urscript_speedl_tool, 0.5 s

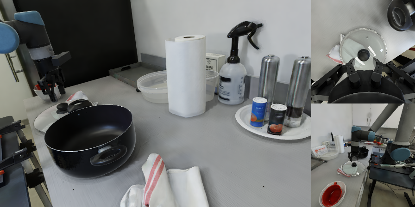R -416 276 729, 0 100 6, -7 6 -100, 60. Camera 387, -4 43 90, 100 10 0

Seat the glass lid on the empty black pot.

speedl(in_tool([0.001, 0.000, 0.064, 0.01, -0.01, 0.00]), a=5)
rq_move(76)
